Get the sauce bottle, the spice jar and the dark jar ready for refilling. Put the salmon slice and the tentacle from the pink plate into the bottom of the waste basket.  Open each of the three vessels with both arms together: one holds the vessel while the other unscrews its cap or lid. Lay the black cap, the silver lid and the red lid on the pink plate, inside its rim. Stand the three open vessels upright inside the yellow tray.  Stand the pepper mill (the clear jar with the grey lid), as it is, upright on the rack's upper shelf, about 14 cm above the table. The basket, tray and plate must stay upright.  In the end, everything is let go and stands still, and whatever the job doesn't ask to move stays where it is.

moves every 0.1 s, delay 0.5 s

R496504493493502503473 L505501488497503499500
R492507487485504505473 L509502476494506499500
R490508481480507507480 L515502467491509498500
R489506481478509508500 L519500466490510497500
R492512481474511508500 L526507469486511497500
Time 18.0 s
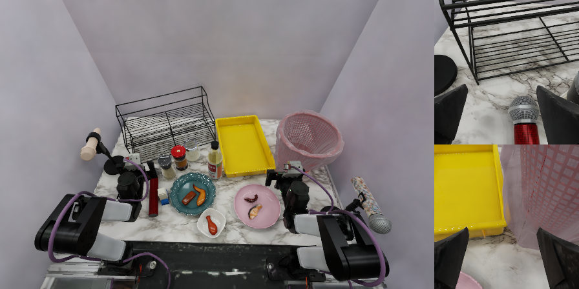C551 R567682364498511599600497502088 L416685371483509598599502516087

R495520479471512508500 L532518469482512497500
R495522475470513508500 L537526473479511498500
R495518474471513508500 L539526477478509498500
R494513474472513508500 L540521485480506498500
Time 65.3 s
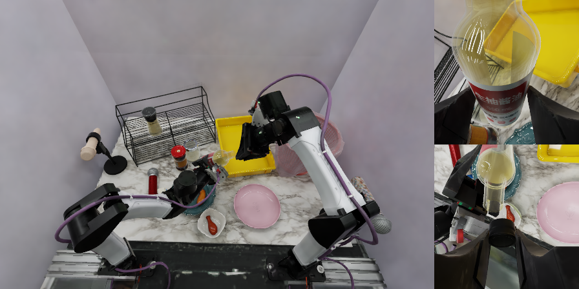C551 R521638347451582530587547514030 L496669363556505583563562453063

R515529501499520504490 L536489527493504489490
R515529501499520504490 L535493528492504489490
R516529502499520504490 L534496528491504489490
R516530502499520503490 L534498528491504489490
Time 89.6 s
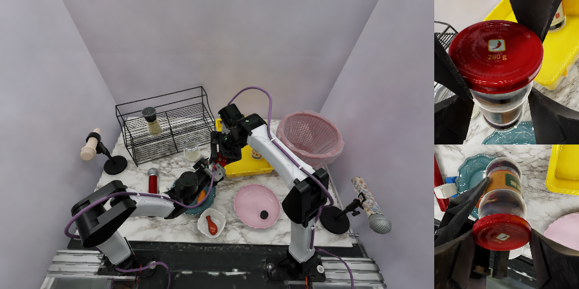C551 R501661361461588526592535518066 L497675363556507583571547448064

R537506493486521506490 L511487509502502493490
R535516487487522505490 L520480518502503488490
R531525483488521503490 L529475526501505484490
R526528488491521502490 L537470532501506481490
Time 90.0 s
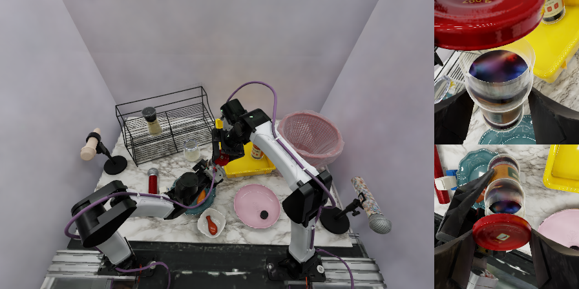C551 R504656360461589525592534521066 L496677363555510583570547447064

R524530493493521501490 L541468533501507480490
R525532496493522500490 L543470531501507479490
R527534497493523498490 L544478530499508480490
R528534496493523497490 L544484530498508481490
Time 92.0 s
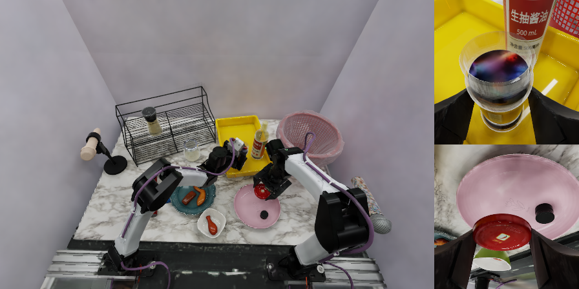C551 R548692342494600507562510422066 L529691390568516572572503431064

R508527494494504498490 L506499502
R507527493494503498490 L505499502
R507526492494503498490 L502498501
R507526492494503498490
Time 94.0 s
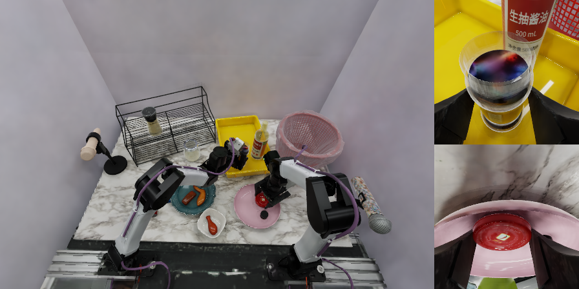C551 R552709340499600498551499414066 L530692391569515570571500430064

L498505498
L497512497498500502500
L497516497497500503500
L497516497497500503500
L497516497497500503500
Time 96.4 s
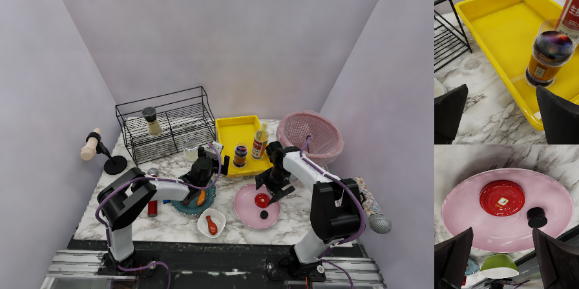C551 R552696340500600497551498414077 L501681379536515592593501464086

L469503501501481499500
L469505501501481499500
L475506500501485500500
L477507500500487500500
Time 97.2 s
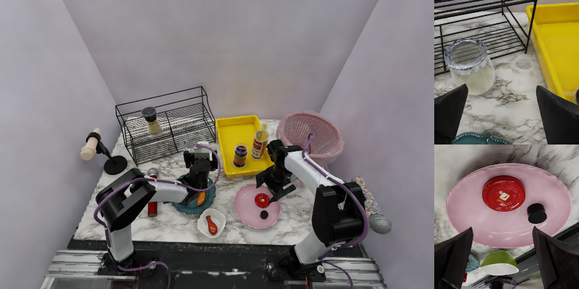C551 R552693340499600499551500414077 L483680382496510599600500504086

L485513500498492502500
L485513500498492502500
L488514500498493502500
L492514500497495502500
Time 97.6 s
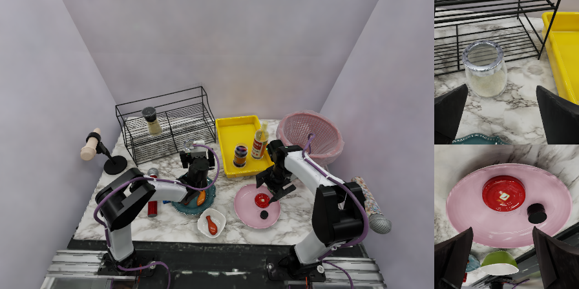C551 R552693340499600499551500414077 L478680382486509599599499514086

L495515499497496502500
L497515500497497503500
L497515499497498503500
L498515500497498503500
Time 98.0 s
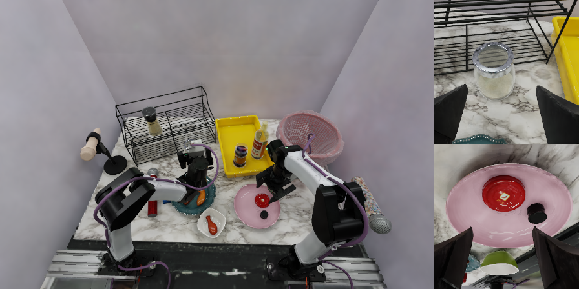C551 R552693340499600499551499414077 L474679383480508598598498520086

L498513500497499503500
L499509500498499502500
L500503500
hold
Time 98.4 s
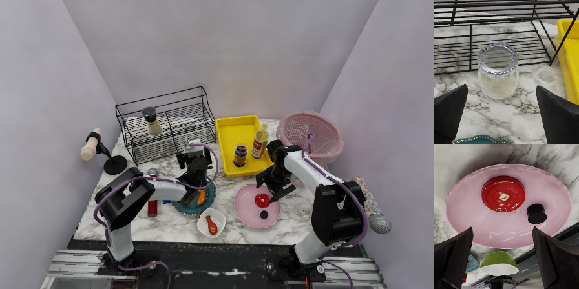C551 R552694340499600498551499414077 L473679383478508597597497523086

hold
hold
hold
hold
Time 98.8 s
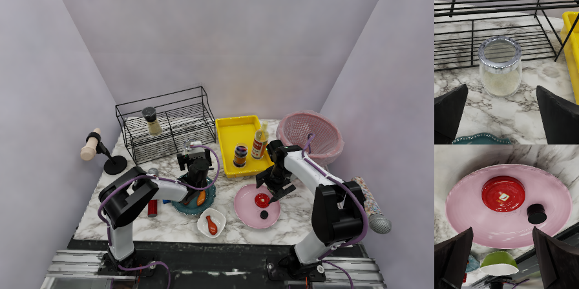C551 R552694340499600498551499414077 L473683383476509597597500524086

hold
L501498501
L498496511502500500500
L494494522504500501500
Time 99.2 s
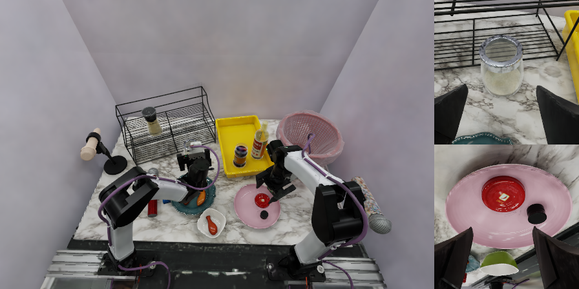C551 R552694340499600498551499414077 L473683383476510597597501524086

L491494533506500501500
L490492538508501502500
L494496537509503502500
L498499535509505502500
L502506525508505501500
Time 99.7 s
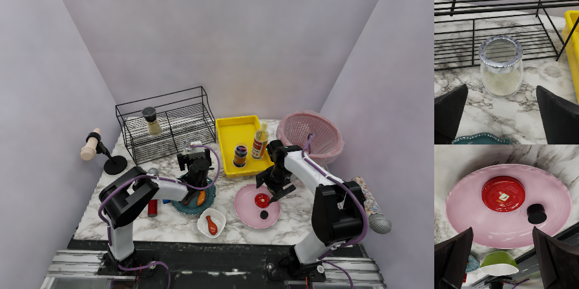C551 R552694340499600498551499414077 L472683384475509596597500525086

L504511516506505501500
L507513507505505500500
L507514504505504500500
L506515503504503500500
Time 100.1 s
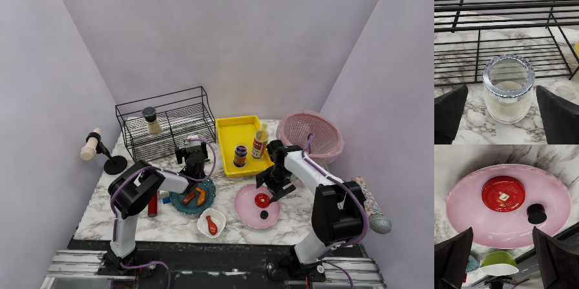C551 R552694340499600498551499414077 L467685395471505595596501529086

L505516502504503500500
L504508502504503500500
L503499502504503500500
L503491502504502499500
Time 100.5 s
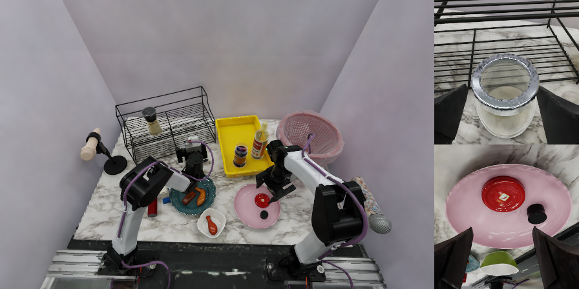C551 R552694340499600498551499414077 L466693399472502596596501528087

L503489502504502499500
L504490501503502500500
L503490502503502500500
L503491501503502500460
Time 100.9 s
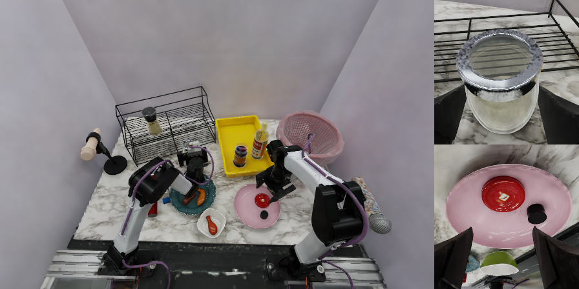C551 R552694340499600498551499414077 L467699399473502596596502527087

L503493501502502500460
L502495501502502500460
L501495501502501499460
L501495500502501499460
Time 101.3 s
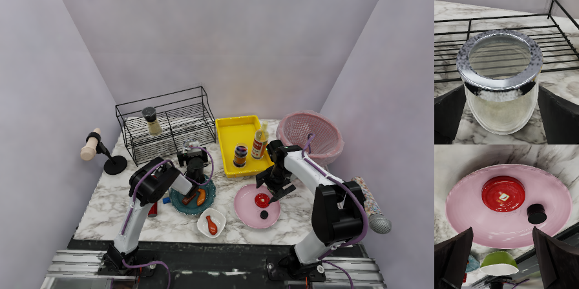C551 R552694340499600498551499414077 L467699399473501596596501527087

L503483498
L504470496
R490491504501501503505 L506461493502504500490
R480481508503502505505 L509451490502508502490
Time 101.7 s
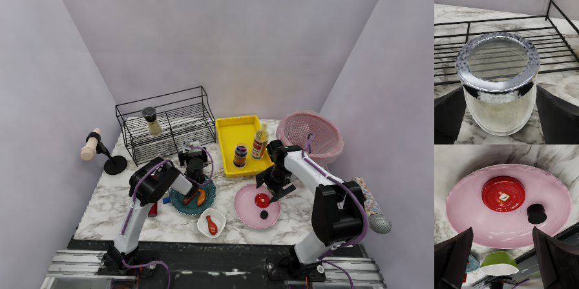C551 R552694340499600498551499414077 L467698400474500597597502526082

R472473513505503508500 L515454483502514505490
R466469514505504509500 L521465478500519508490
R466469512504505509500 L527480472499523511490
R467469510503505509500 L531488469498525512490
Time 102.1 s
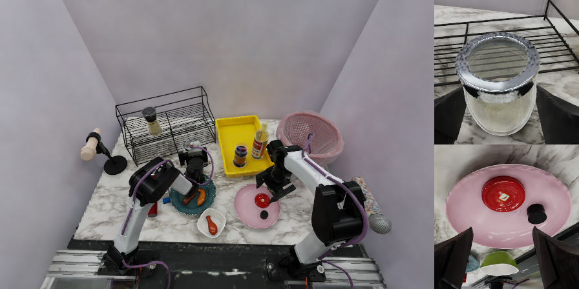C551 R552694340499600498551499414077 L468697400475500597597503525082

R466470510503505510500 L533488466499525512490
R466471510502505510500 L535484465501526511490
R465472511502505510500 L535481464503525510490
R463472512502505510500 L534481464503525510490
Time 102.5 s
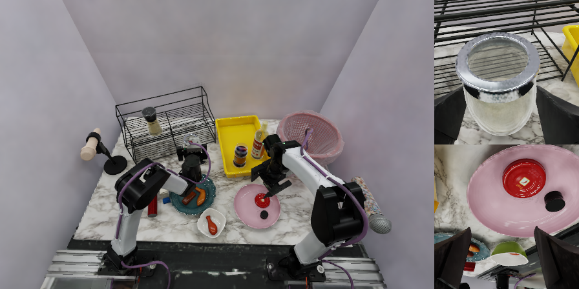C551 R545687345493600505550507414081 L470685396486497599599505514082

R462473512502505510500 L534483463504524509490
R462474512502505510500 L533484463504524509490
R462476512502504509500 L533485462505524509490
R461477512501504509500 L533486461505524509490
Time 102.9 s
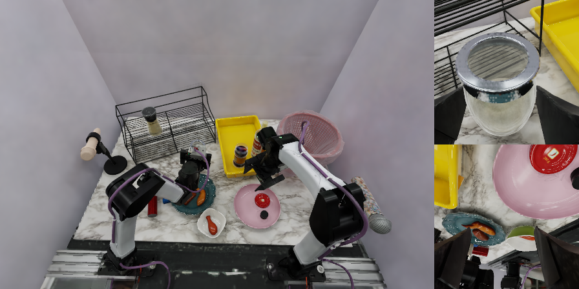C551 R536678349486598510547516413081 L478685387510501600598518490082

R472484508500503507500 L524488471504518507490
R473487508500503506500 L520489474504515506490
R476489506500503505500 L516490478503513505490
R474488508501503506500 L514492478503512505490
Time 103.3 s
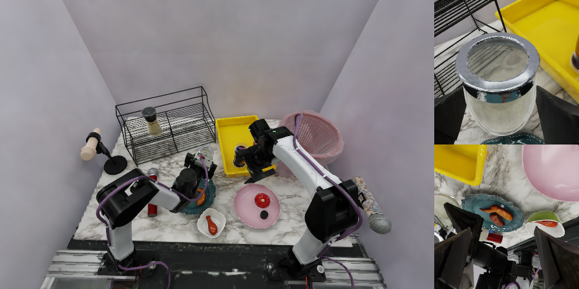C551 R525671353478596514543523413081 L486683376533502595591528468082

R478489506501502505500 L512491482502510503490
R481491505501502505500 L508490487502506501490
R483491507501502504500 L504491491502503500490
R483491506501502504500 L501492493
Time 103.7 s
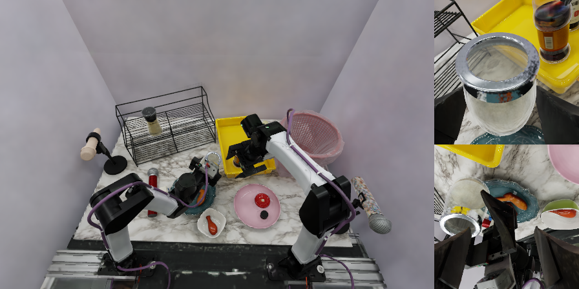C551 R517667356473595516540526412081 L493682369549503587581535453082

R483491506501502504500 L501492494
R485492505501501504500 L500492494
R486492505501501504500 L500491495
R486492504501501504500 L500492497
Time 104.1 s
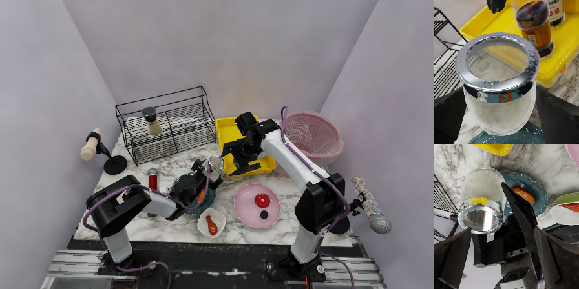C551 R512665358471594517539527412081 L496682365556504583575539447082

R487493504501501504500 L500495500
R489494503501501503500
R491494503501501503500
R492494503502501503500
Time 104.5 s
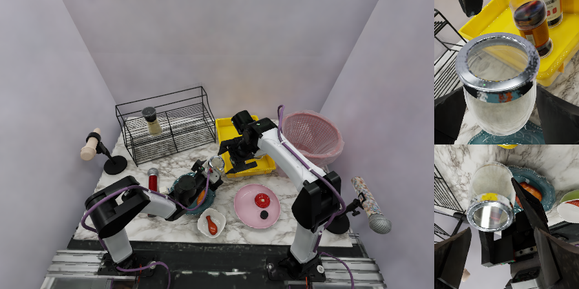C551 R509664359469594517537529412081 L496681364557504582574540446082

R493494502502500503500
R493494502502500503500
R494494502502500503500
R494494503502500502500
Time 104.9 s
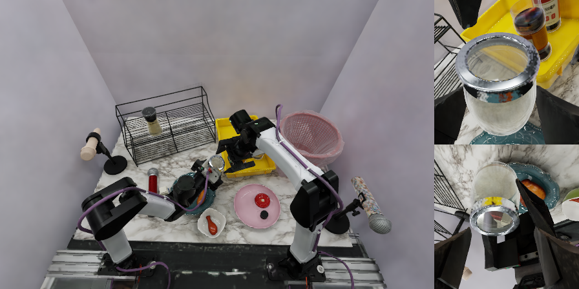C551 R507664360468593517536529411081 L496679363557503582575539446082

R495495503
R497495503
R498498502
hold
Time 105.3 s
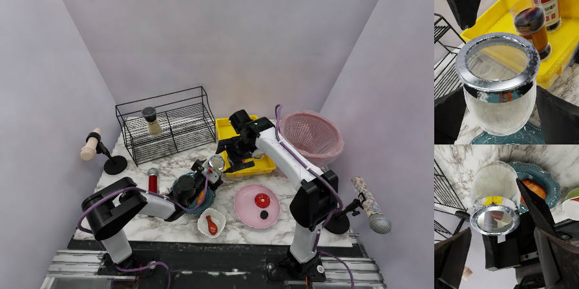C551 R506664360468593517536529411081 L496679363557503582575539446082

hold
hold
hold
R494507503
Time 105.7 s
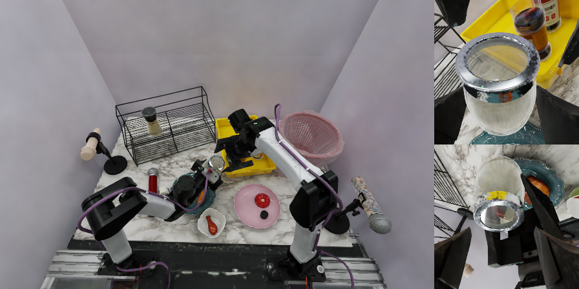C551 R505663360467592519536531412081 L496679363557503582575539446082

R487513505
R485520506
R487524506
R494519505
R500515503
R502513500
R503512499
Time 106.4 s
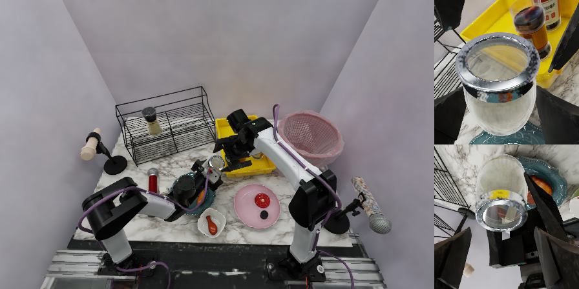C551 R503664361466592519536531412081 L496680363557503582575539446082

R503512499
R503512499
R503511499
R503508499
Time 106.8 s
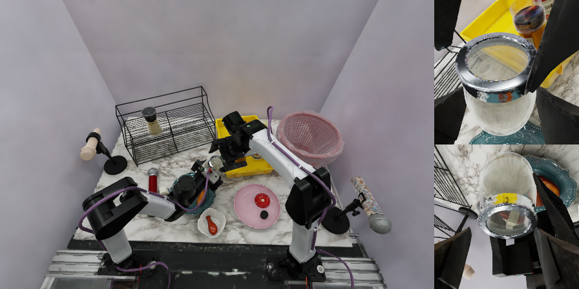C551 R500666363465591520536533413081 L496680363557503582575539447082

R503505499
R502502500
R502501500
hold
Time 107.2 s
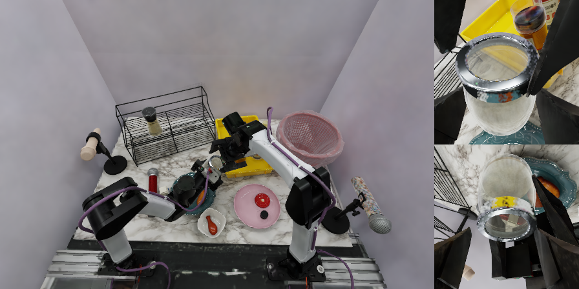C551 R500668363465592520535532412081 L496680363557503582575539447082

hold
hold
hold
R501499499500500501460
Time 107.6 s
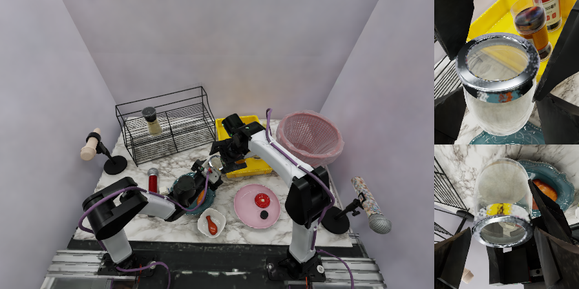C551 R500669362466592519536531412081 L496680363557503582575539447082

R501499499499500501460
R501499499500500501460
R500498499500500501460
R499498499500499501460
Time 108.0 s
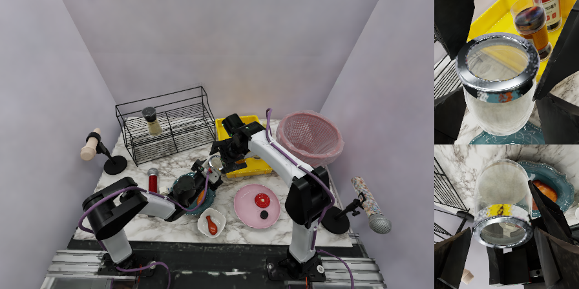C551 R500669363466592519536531412081 L496680363557503582575539447082

R500498499500499501460
R500498499
hold
R499498499507482496490
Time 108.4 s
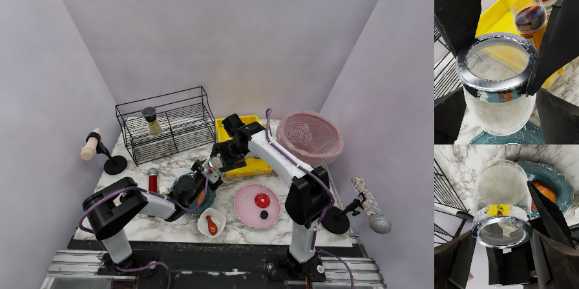C551 R500670362466592519536531412068 L496680363557503582575539447082

R499498499514464493490
R500498499520447489490
R500498500524437486490
R501499500526432485490
R502499500527431485490
R501499500527431485490
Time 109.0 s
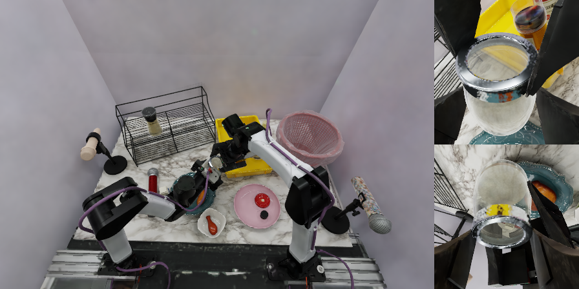C551 R500670362466592519539532414068 L496680363557503582575540447082

R501499500527431485490
R501499500520449488490
R501499500513467492490
R505488498507482495490
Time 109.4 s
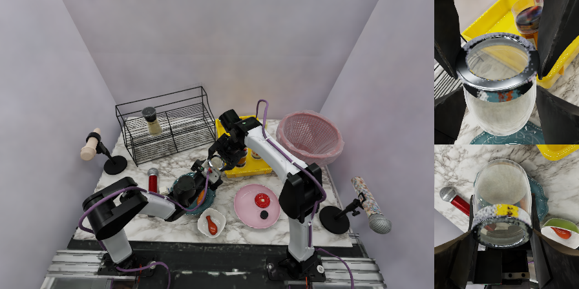C551 R499669363466592518579538453068 L496680364557503582575540447082

R508478497504490497490
R511468495502496498490
R514464494501501499490
R515475494498509498490
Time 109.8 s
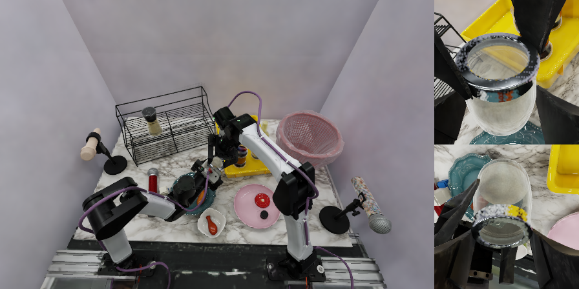C551 R499669362466592518594532511068 L496680363557503582575540447082

R517487492496515497490
R523500490494522496490
R528504490494526496490
R534507488495528497490
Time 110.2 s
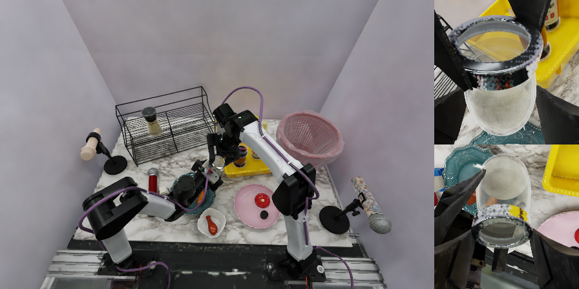C551 R500664361467592519593529522068 L496680363558503582574540446082

R534504492499529499490
R533506493501528500490
R530508494502528500490
R527511494503527500490 L502495512499500498490
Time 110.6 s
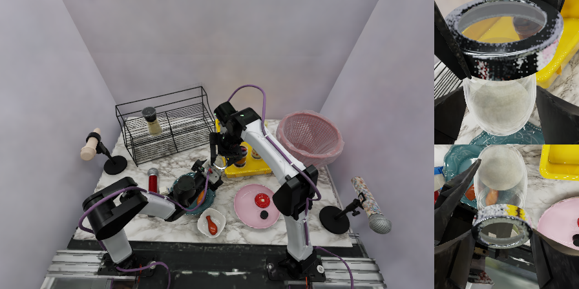C551 R504663358472595515596527510068 L496680363558503582574540446082

R525514494502527500490 L505490525497501496490
R523515493502527499490 L508486536496501494490
R521516493502527499490 L508490541494502494490
R520518492502527498490 L511501538491503496490
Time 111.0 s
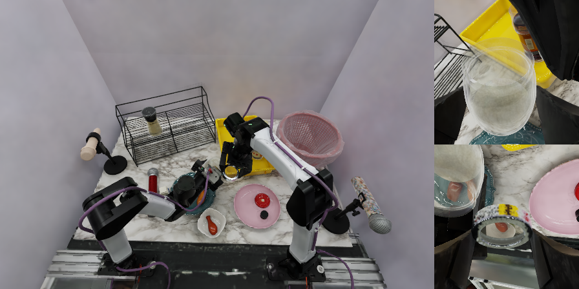C551 R514669350481597512596521484068 L496680363558503582574540446082

R520519490502527497490 L514509534489505498490
R519520490501527496490 L516511533488506498490
R519521490500527496490 L517509533488506497490
R518523490498527496490 L518508534489506496490
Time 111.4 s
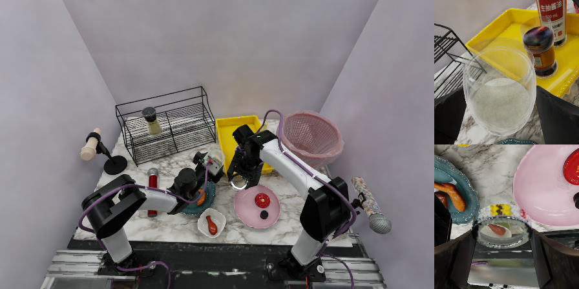C551 R522677344486598512591517462068 L498672371556497583578535448082

R518525489496527497490 L519508535489505496490
R516525492494526497490 L519510535489505496490
R514525494493526498490 L520511535489505496490
R509527499495522499490 L521512534489505496490
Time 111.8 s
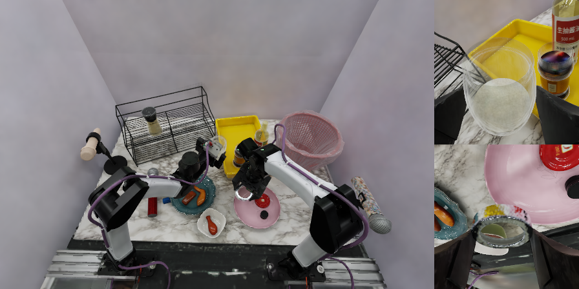C551 R528685337493599510581511442068 L501668384556497583580527447082

R505532500495518499490 L522512534489504495490
R502534502496512500490 L524513533489504495490
R500534504498508500490 L525514532489504495490
R500522505500505501490 L526516532489504496490
